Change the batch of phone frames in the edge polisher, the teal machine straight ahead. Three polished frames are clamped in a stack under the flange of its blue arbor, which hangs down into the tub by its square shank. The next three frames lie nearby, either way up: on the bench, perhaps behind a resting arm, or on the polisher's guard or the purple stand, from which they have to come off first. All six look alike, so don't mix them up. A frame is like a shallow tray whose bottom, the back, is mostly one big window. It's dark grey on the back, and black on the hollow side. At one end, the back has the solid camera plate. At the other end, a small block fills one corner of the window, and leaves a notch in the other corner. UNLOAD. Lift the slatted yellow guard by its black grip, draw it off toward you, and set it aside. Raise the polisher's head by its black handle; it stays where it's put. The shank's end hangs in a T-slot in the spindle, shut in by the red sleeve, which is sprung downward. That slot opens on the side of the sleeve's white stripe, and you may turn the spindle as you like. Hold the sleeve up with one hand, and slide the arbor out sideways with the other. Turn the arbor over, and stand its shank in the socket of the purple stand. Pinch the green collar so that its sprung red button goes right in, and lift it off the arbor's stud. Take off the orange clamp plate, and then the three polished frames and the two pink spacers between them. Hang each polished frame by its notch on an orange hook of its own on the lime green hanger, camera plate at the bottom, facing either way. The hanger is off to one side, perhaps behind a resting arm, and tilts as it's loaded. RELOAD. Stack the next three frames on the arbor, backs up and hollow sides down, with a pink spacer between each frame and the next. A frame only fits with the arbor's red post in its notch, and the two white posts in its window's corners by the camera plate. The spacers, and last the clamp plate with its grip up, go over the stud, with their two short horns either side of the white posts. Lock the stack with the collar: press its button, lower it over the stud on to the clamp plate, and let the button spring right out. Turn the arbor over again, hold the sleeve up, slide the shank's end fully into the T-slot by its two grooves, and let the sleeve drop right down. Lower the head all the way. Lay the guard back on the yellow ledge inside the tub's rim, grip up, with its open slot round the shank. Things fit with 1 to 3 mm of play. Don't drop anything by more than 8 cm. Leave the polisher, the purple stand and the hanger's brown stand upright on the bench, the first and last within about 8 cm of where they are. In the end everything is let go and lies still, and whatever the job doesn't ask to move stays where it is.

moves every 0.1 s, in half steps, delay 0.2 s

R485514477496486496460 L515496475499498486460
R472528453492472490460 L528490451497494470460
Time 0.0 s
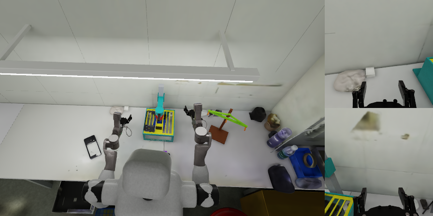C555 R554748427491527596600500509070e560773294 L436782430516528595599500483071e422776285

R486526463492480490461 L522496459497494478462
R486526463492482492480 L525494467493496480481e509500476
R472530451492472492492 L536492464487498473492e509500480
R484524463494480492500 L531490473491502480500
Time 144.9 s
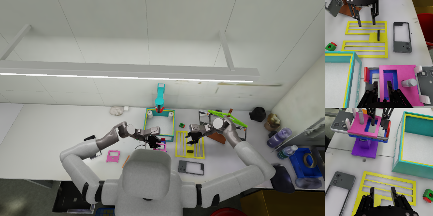C555 R545778376433574494488497599036e616706307 L501775366571571495496498400021e382730330

L448446510510514510500
L455472514508510508500
L455496514508510506500
L440516511508514510500
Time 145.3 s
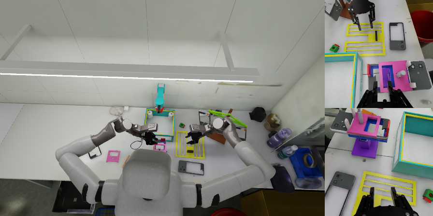C555 R545778376433574494488497599036e616706307 L494763367567574494489502401021e379723330

L429522513507514514500
L454510510504508508500
L455510512506508506500
L442518509508514510500
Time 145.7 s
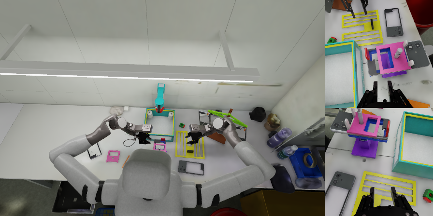C555 R545778376433574494488497599036e616706307 L483767369561578491481505402021e375719327

L429522513507514512500
L456510510504510508500
L455512512506508508500
L442516509508514510500
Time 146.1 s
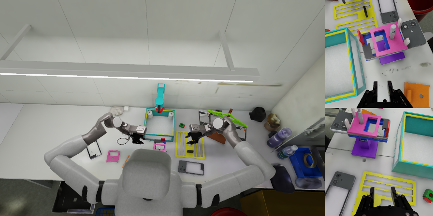C555 R545778376433574494488497599036e616706307 L472772371555583490472507404021e372717323

L428520511507514512500
L454510510504510508500e492476492
L454512510504510508500e492474492
L440516511508514510500
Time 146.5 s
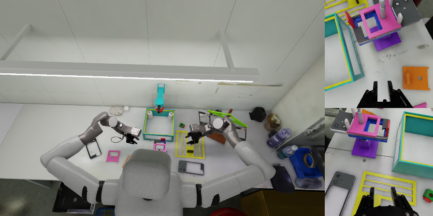C555 R545778376433574494488497599036e616706307 L462775371549586488463509408021e371715321

L427520513509514512500
L454510508504508508500
L454512510504508508500
L440516511506514510500
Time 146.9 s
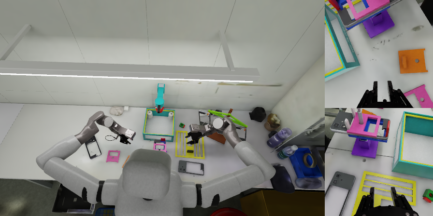C555 R545778376433574494488497599036e616706307 L450779373542590488454510412021e369712318

L428520511509514512500e491478488
L456512508506510508500e494476494
L452510510506510508500
L441516513506514510500
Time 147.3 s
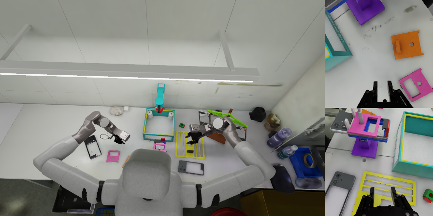C555 R545778376433574494488497599036e616706307 L439784374535593488445510417021e367710317

L427520513507514512500
L454512508504508508500
L454512506504508508500
L442518509506514510500e496484494
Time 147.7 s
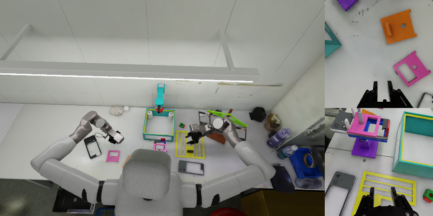C555 R545778376433574494488497599036e616706307 L429787376528595489438510422021e367708315

L428524509507516512500e496482492
L452510510506510510500
L454510510506508508500
L443514513508514510500
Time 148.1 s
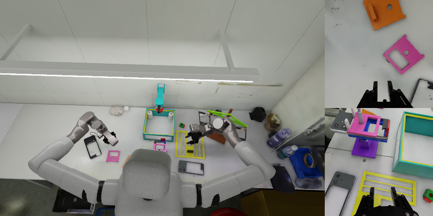C555 R545778376433574494488497599036e616706307 L417792377520598491430508429021e366707314

L428522511507514512500
L456514506504508506500
L456514504504508508500
L440518509506514510500e498490496
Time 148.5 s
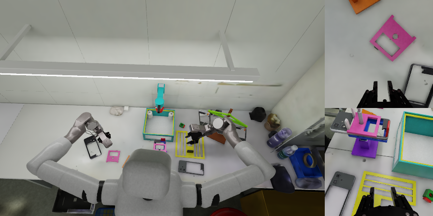C555 R545778376433574494488497599036e616706307 L406795379513599494424506436021e365706312

L434522509506514510500e498490496
L452510508504508508500
L464506506504506506500
L464508510504508506500
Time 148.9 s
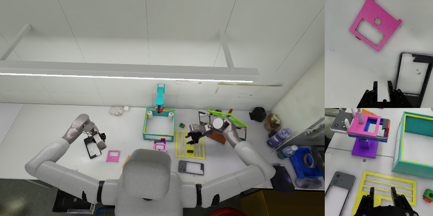C555 R545778376433574494488497599036e616706307 L396799381507600497418504443021e365706311

L466508506502508506500
L472508503502506506500
L480506505502504504500
L482504503502504502500
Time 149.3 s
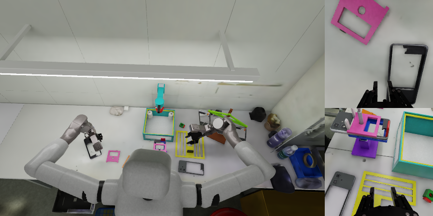C555 R545778376433574494488497599036e616706307 L389801382503600499415502447021e365706310

L484502503
L484502501502502502500
L484504503502504504500
L486504503
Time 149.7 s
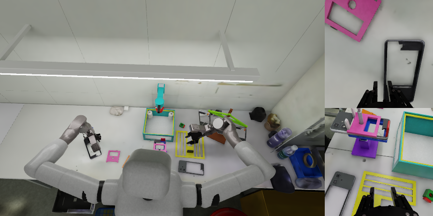C555 R545778376433574494488497599036e616706307 L386802382501600500414501449021e364706310

L492502502
hold
hold
hold
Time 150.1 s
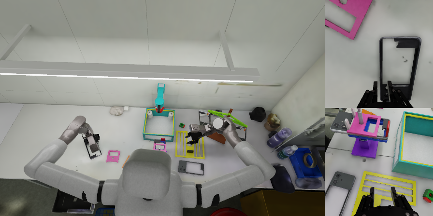C555 R545778376433574494488497599036e616706307 L384803382500600501413500450021e364706310

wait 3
L502516502500502502500
L504532502
L504536496
L500528496
L500518498
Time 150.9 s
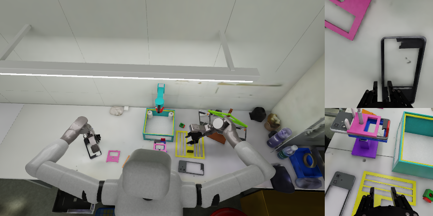C555 R545778376433574494488497599036e616706307 L384807383499600501413500451021e365707311

L500514498
L500508498500500500479
L500508496500500500479
L502504494500500500490
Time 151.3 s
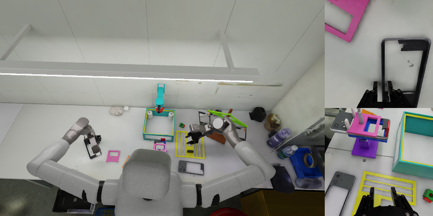C555 R545778376433574494488497599036e616706307 L384809383499600501413500451016e365708312

L502502496500500500495
L500502496498500500495
L500502496498500500495
L500472496
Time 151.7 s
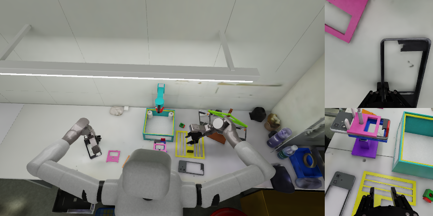C555 R545778376433574494488497599036e616706307 L384810383499600502413500452006e365707312

L500444496
L498452508
L500478510
L500494504
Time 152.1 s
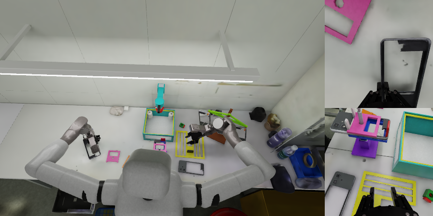C555 R545778376433574494488497599036e616706307 L384803382499600500412499452006e365706311

L498494504
L498494504
L498494504
L498496502
hold
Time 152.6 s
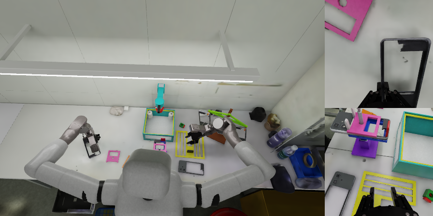C555 R545778376433574494488497599036e616706306 L384803382499600501412499452006e364706310

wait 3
R482478495506494508507 L528494495494494492495
R463454488511486516507 L558488489485488483495
R461446488513486515500 L560486495485490485495
R461448488513486515500 L558484493487490485495
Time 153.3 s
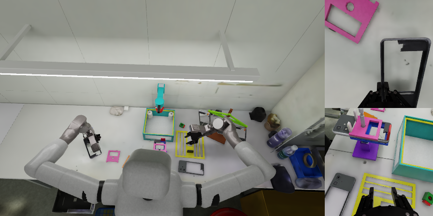C555 R542774374429570493483493598042e616706306 L390801381505600495415502447006e365706311

R459446486513484515500 L566480489485490483495
R461448486511486514500 L562480491485490485495
R461448488511486514500 L562480491487492485495
R461446486513484515500 L564478489485490483495
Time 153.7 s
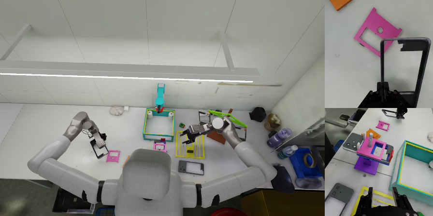C555 R535765372423564491476483596043e616705305 L402798378517598486419506441006e367705315

R459446486513484515500 L567476487485490483495e511482524
R459448486511484516500 L566476489487492485495e511478522
R459448486511484516500 L561474485485492485495
R461450486513484513500 L563472483485492485495
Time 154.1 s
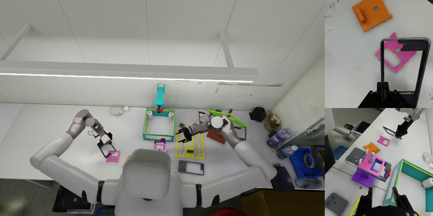C555 R526752369417554487467471590043e616705306 L417792375532592477426510434006e368704319

R476468491508490508500 L540486490492496490495
R473466489506490510500 L542482490492496490495
R465456488509488514500 L555474485485492485495e511480516
R459448484513484513500 L565470483485492483495e513478519
